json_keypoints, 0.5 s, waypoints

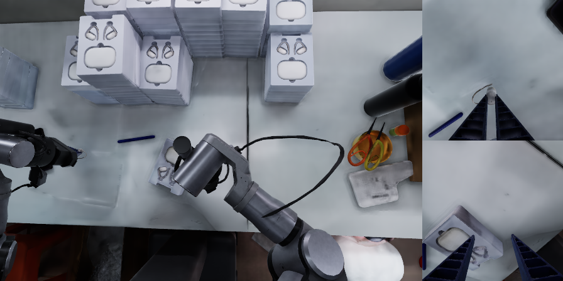R 317 -141 92, -4 7 -100, -87 -49 0, 59. L 380 300 63, 0 0 -100, 51 86 0, 13. Camera 328 -237 868, 12 9 -99, 2 -100 -9
{"right": {"points": [322.1, -149.8, 211.1, 352.0, -121.6, 91.6, 282.9, -160.8, 91.5]}, "left": {"points": [380.2, 299.8, 182.8, 388.3, 314.5, 62.8, 371.4, 285.8, 62.7]}}

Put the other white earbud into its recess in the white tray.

{"right": {"points": [313.4, -287.9, 232.8, 336.3, -255.0, 112.9, 285.5, -316.3, 112.8]}, "left": {"points": [347.0, 166.6, 200.9, 362.7, 170.4, 81.1, 335.0, 163.9, 80.7]}}
